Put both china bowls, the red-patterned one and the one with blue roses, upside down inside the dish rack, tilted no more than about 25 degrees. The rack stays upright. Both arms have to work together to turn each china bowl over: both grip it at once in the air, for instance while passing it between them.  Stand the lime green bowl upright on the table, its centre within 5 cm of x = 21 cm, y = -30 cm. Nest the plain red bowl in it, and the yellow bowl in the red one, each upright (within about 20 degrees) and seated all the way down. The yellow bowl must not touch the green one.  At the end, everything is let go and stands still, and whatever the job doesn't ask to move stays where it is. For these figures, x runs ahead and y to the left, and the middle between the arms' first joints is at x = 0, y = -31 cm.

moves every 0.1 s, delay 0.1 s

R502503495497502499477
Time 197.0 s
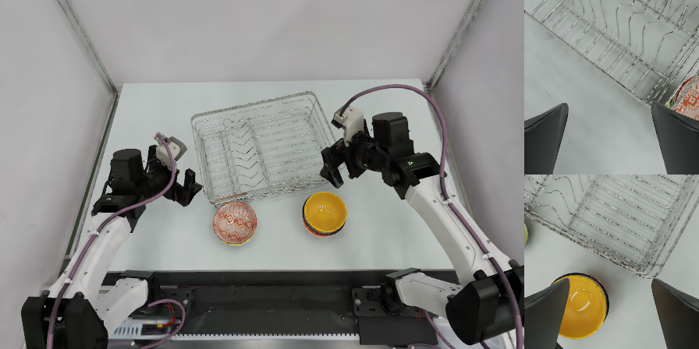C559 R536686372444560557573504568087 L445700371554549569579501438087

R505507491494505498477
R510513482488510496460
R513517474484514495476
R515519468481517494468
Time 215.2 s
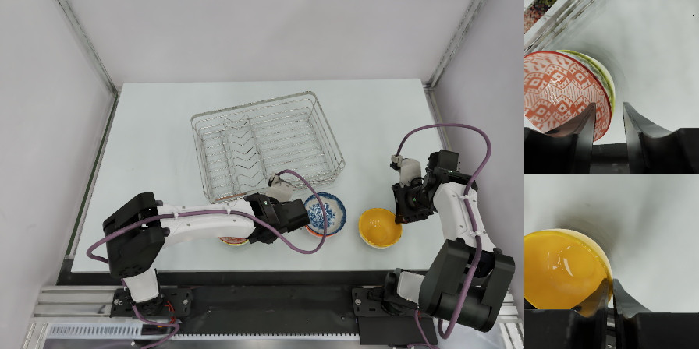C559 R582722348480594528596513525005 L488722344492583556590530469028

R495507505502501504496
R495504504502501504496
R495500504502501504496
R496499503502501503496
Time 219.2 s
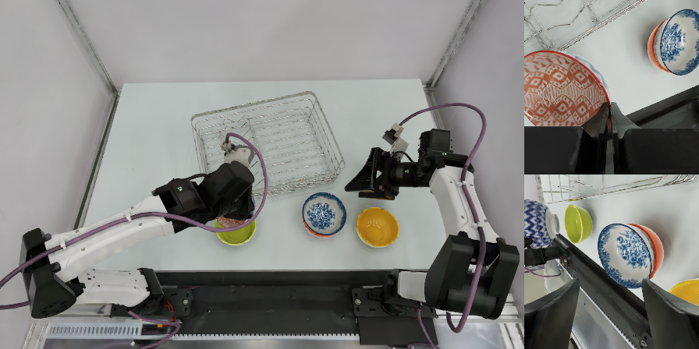C559 R547696358423554534561578514067 L488692346541572556591472470003

R456461513504502531500 L522451511507507463497
R457460514505502530500 L523448511507508462497
R457457515506502530500 L523445510508508461497
R458454517507502530500 L522443509508508460497
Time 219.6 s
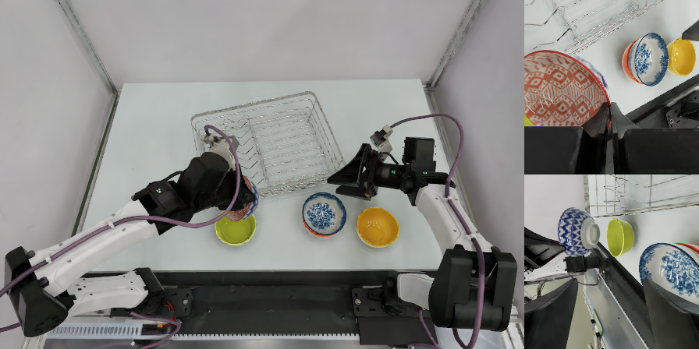C559 R535691360413532537538592509069 L488686351557559557582451470003

R470458514508502522500 L521448505509508467497
R473458514509502521500 L521446504509508468497
R475462513508503520500 L520446503510508470497
R476469512506504518500 L517447503510507471497
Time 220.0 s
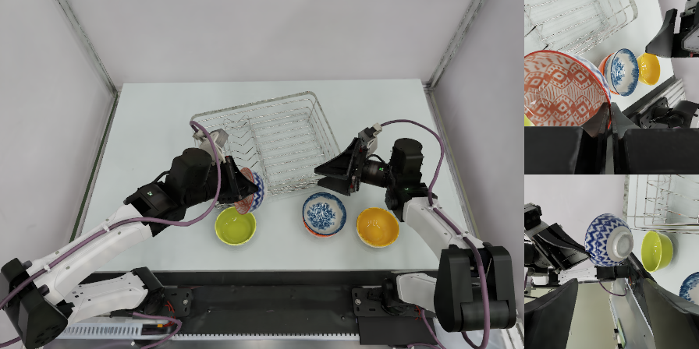C559 R525684363408512537517598510069 L490681354569546556569434469003

R483473511506505514500 L514451501510506475497
R488473511507506512500 L513449500511506475497
R491476510507506510500 L512448500511506474497
R491481509506505509500 L511449500511506475497
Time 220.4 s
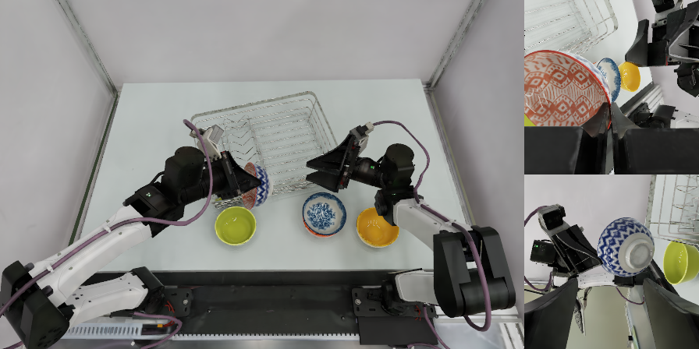C559 R520680365407501538505599510069 L492678356574536556559426469003

R491485508505504507500 L510449500511506476497
R493486507505504506500 L510451498511506478497
R496488506505504504500 L509451497511506478497
R498489505505504503500 L508453497511506479497
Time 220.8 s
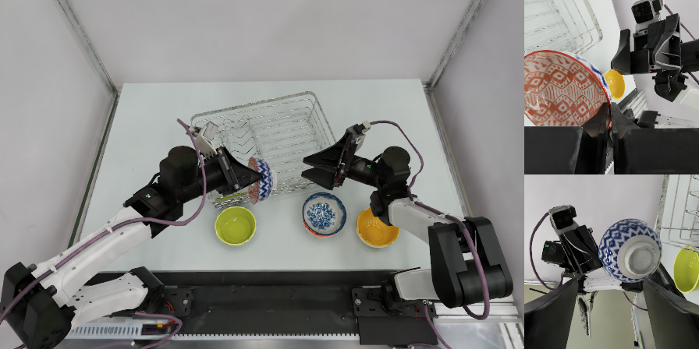C559 R518678366408495538499599510069 L493674358578527557550419469003

R498492505505504502500 L507454497511506480497
R498493505504504502500 L506456496511506482497
R498494504504504502500 L506459494511506485497
R499495504503504501500 L506463493511506487497
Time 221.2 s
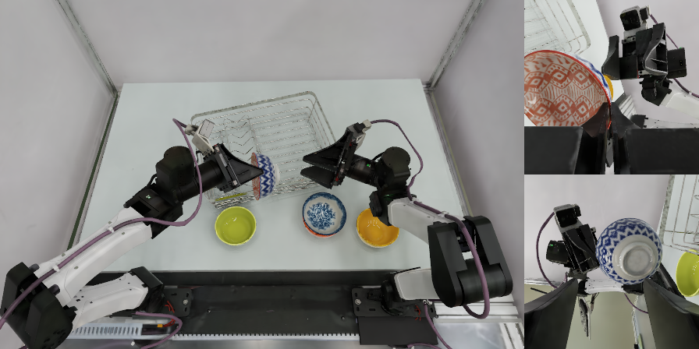C559 R517676366408493539498599512069 L493671359580519557543415469003

R500497503502503501500 L506466493510506489497
R500498502 L505468493510505490498
L505468493510505490497
L504470494510504491497
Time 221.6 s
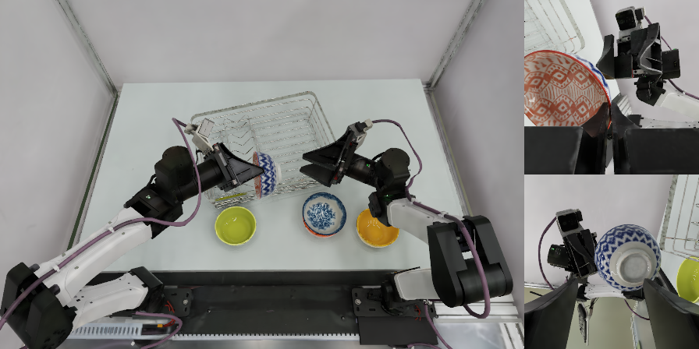C559 R517675367410491542497599514069 L494670358581517556540414467003

L503473495509503492497
L502478497508502493497
L501484499506501495497
L501492500503500498497
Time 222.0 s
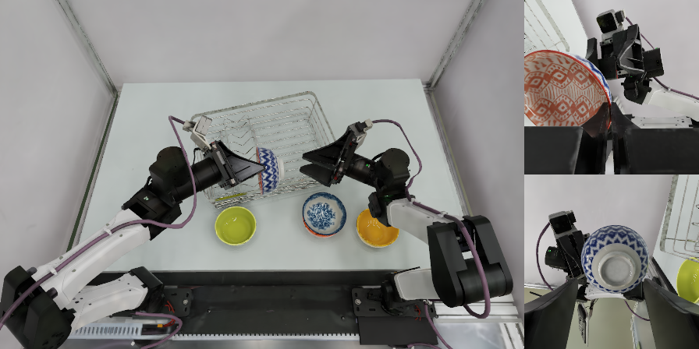C559 R517675367410491542497599515069 L494664357584508554533414461003

L500498501
hold
L499501502
hold
R492500497
R485500494
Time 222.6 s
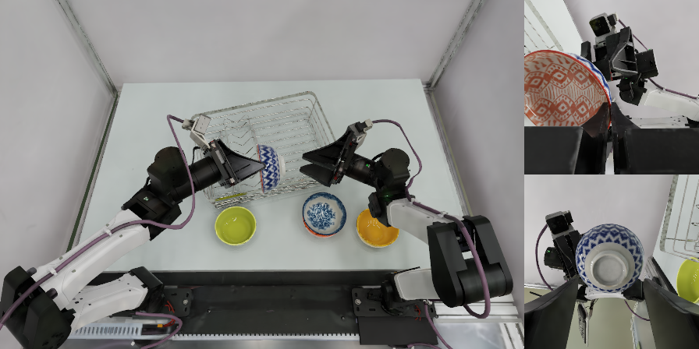C559 R517675367410491542497599515069 L495662357584505554532415459003

R479500494
R481500497
R486500501500504500500
R489500504500505500500
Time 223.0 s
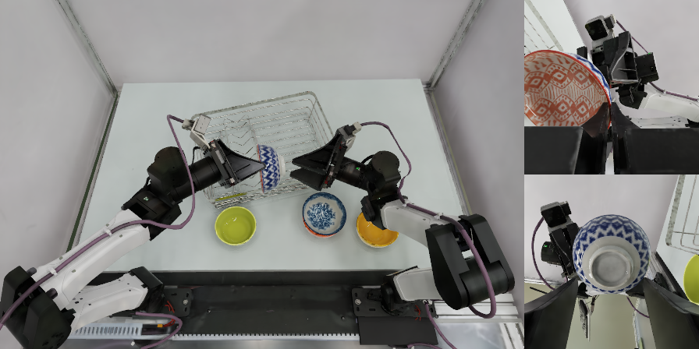C559 R510675364408491539496599514069 L495662357584505554532415459003

R491500505501505499500
R493501505501505499500
R494501505501504499500
R493501505501503499500 L501498500
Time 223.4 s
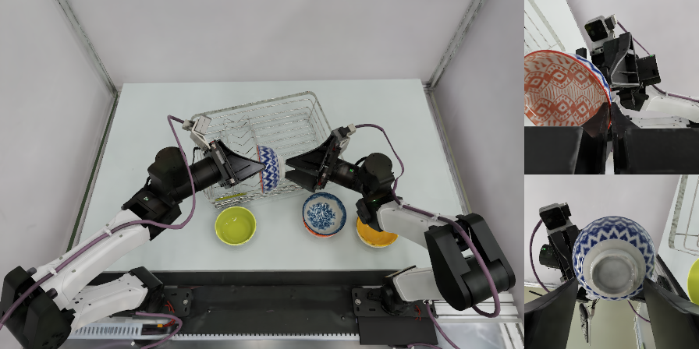C559 R507675363409491540496599513069 L495663357584506554532414460003

R492501504501503499500 L501497500
R494501504501503498500 L500497500
R497501506501503498500 L500497501
R500501507501503498500 L500497501
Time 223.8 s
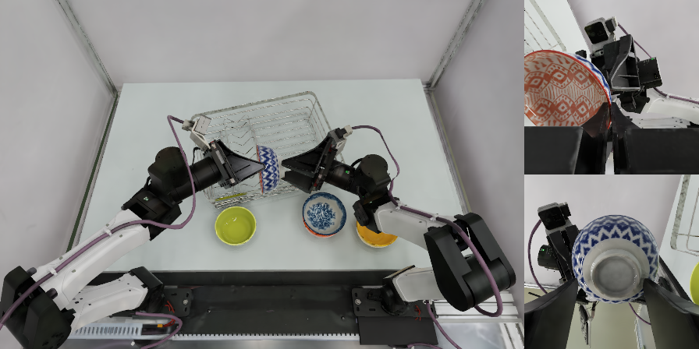C559 R505675363409491541496599513069 L494663357584507555533414460003

R500500506502502499500 L501497500
R500499506 L501497500
R500499505 L501498500
R500499505
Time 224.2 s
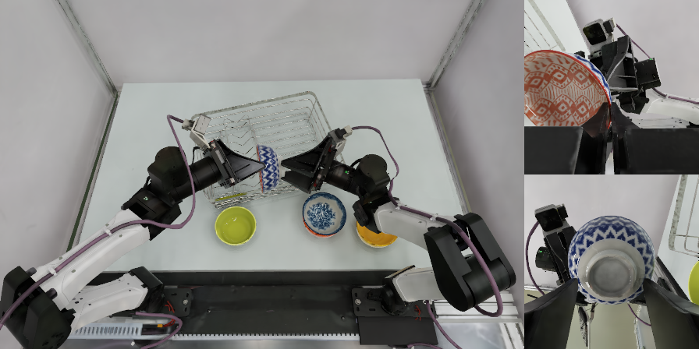C559 R505676363410491542496599513069 L494662357584506555533414460003

R500499505
R500499504
R500497503
R500495502
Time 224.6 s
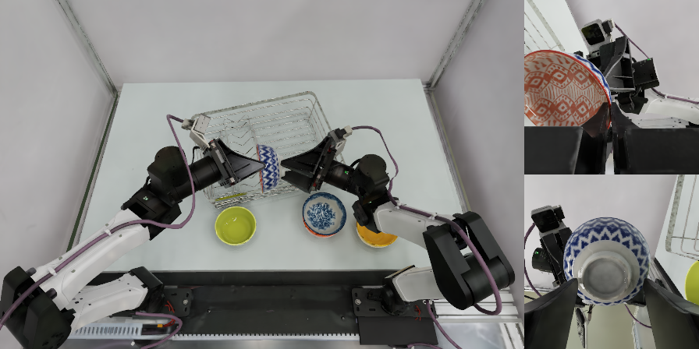C559 R505677364410492542498599514069 L494662357584506555532414460003

R499495501
R499497500
R500499500
hold
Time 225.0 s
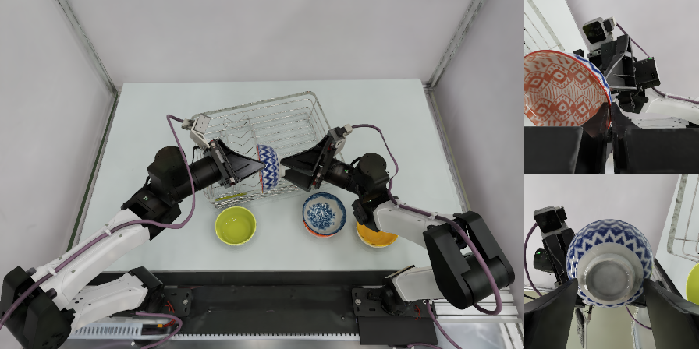C559 R505676364410491542497599515069 L494662357584506555532414460003

hold
R500500499499500500460
R500500499499500500460
R500500500500500500460
R500499499500500500460
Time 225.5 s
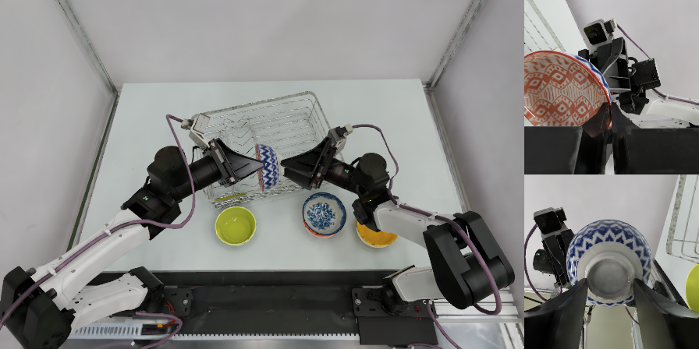C559 R505676364410491543498599515049 L494662358583506555533415460003

R500499499500499500460
R499499499500499500460
R500499499
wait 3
L500501499500501500523
L500501499500501500523
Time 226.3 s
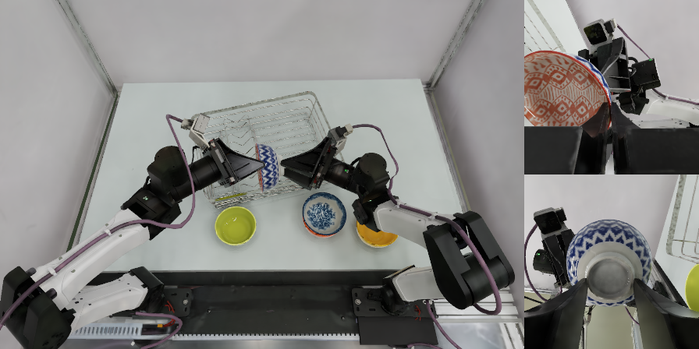C559 R505676364410491543498599515049 L494662358583506555533415460004

L500501499500501500521
R500496499 L500505499
R500495499 L500506499
R500495499 L500506499
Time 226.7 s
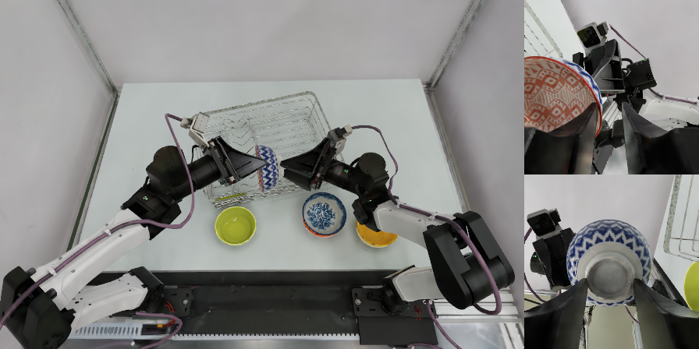C559 R505677365410493543499599512049 L495661357584504555531415458026

R500495499 L500506499
R500495499 L489503496
R500495499 L477501494
R500495499 L464502490497499503500
R500496500 L455504486496498506500
R500496500 L466511485495499507500
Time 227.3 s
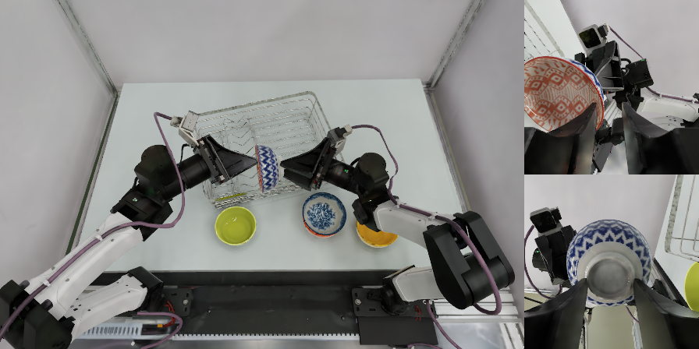C559 R505676364410492543498599513049 L488658357583502556531415457026

R501500505501500497490 L476531486491499514500
R502503510501500492490 L484545488487498520500
R503508520502500484490 L484555489485495525500
R506516528501500477490 L481555489485493528500
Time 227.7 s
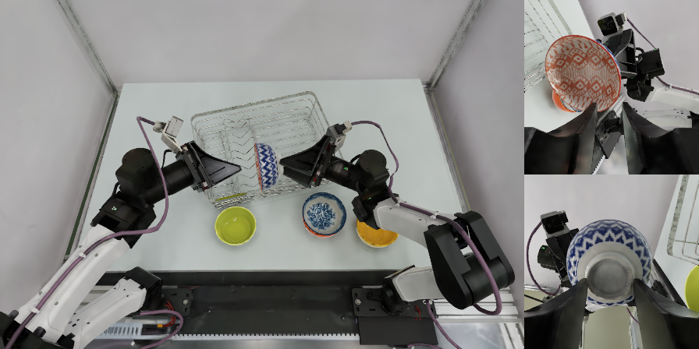C559 R504674366409492541500598518049 L480662354581513557540417462026

R508525532500500472490 L479556489486491529500
R508534531498499469490 L477557490486490530500
R508544529495499466490 L475559490486489531500
R509549526493498465490 L473560491486489531500
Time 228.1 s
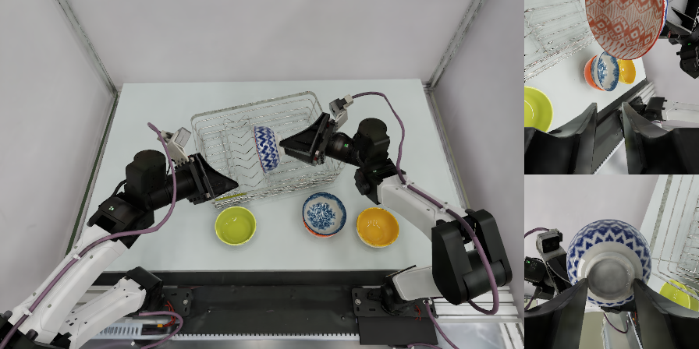C559 R506671377410506543520594528049 L477674350573538557560425473026

R511548524493498465490 L472560492487488532500
R514546525495499465490 L470559492487488532500
R516546524495500465490 L469556492488488532500
R517545523495500465490 L468554492488488532500
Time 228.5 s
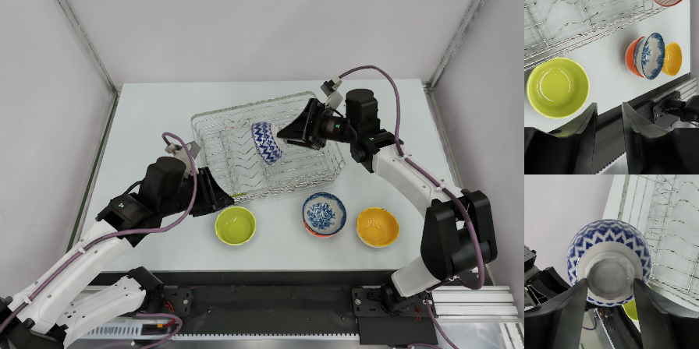C559 R506677388415530543545584530049 L473690347556562555579440486026

R518543522495500465490 L468552492489488532500
R517541520496500465490 L468550491489488532500
R517540519496499465490 L470542492491489527500
R517539517496499465490 L471534493493489524500
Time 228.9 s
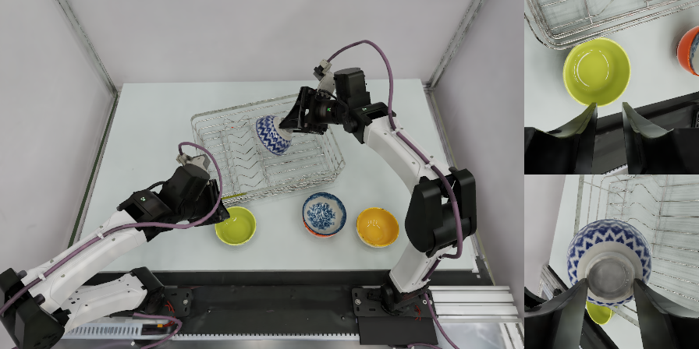C559 R509682400428551546568566532049 L468704345534580550593463496026

R516538516496498465490 L475522496496491517500
R518537515495498465490 L479514496498493512500
R519536515495499465490 L482509497499494509500
R520534513495499467490 L484507497499495507500
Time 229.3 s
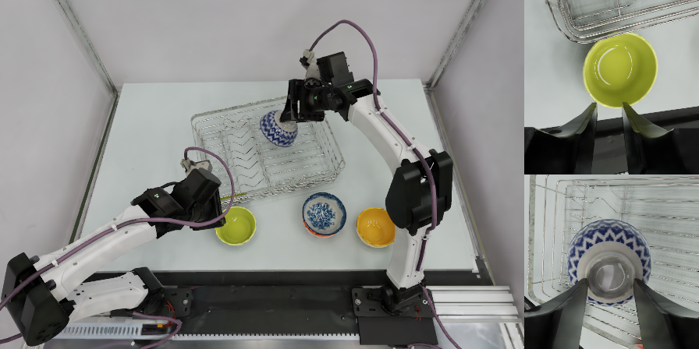C559 R511687410444568548583544535048 L465709344523585548596474501026

R519530504494499473490 L485507496499496507500
R519528499494499475490 L486507496499496507500
R518525497494500478490 L488506496499497506500
R515521498494500480490 L491505496499498504500
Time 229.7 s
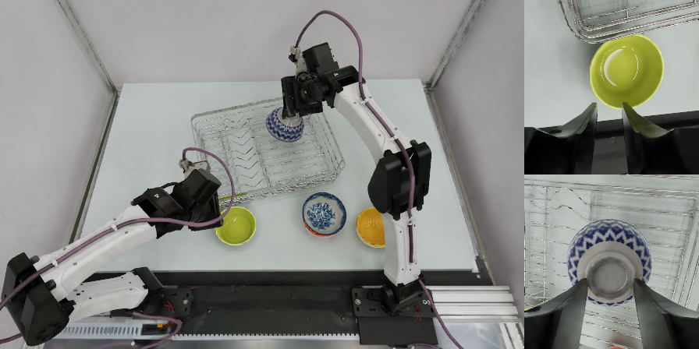C559 R513692417460577550590524536048 L463710344519585549597477503026

R513520498494499482490 L494504497
R513520495493499483490 L497503498
R513521493493499484490 L499503498
R513520492493500485490 L499502499
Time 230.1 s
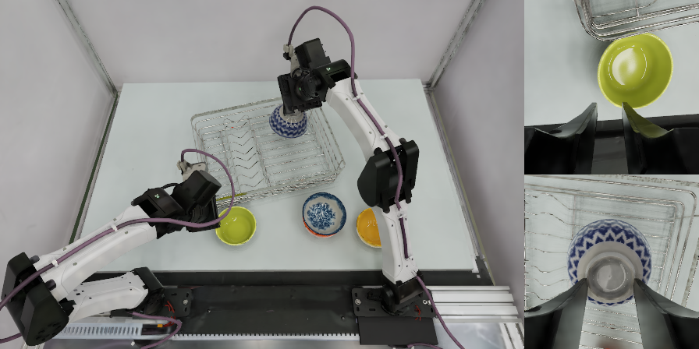C559 R514693421469580551592513536048 L461710344515586548598480505026

R512519493493500485490 L500502499
R511518493493500486490
R510517490493500489490
R511518486492500490490
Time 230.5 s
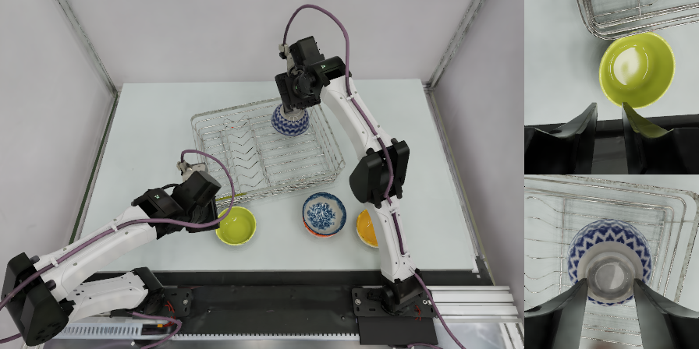C559 R515694424475581552593506536048 L461711343515586548598480505026

R511516483492500492490
R510515484492500493490
R509515485492499493490
R508515485492499493490
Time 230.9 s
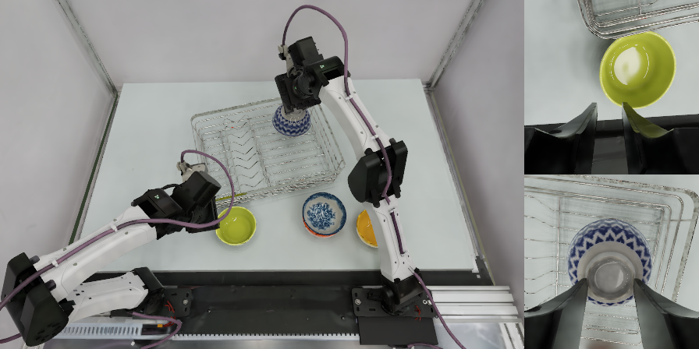C559 R515695424476582552593504536048 L461711343515586548598480505026

R508514486493500494490
R505512489494500495490
R503509493496500497490
R503507496497500498490
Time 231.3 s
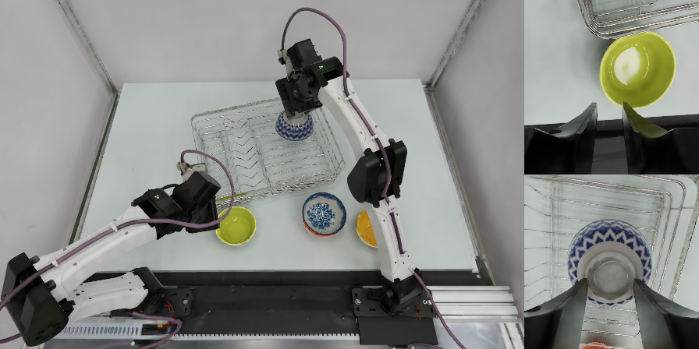C559 R517697421480586548593501537048 L461711343515586548598480505026

R501505499
R501504501
R500503501
hold
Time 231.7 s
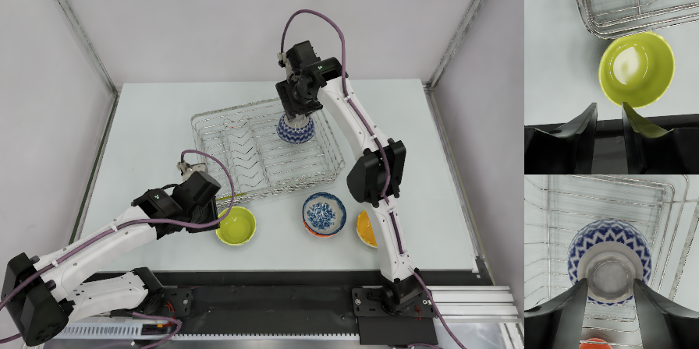C559 R517698420481587546593501537048 L461711343515586548598480505026

hold
R500498501
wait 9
R500509506 L497506503
R500520512 L495512507
R500532517 L495521510
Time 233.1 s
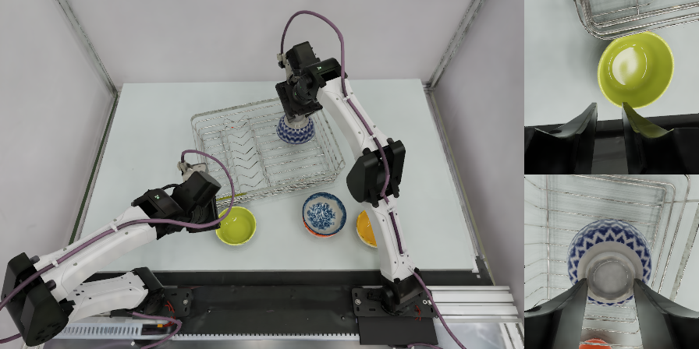C559 R517700420481587545593501537048 L461711343516586548598480505026

R499535519 L496523512
R500536521 L499522512
R501531520 L501518511
R500524516 L503516509
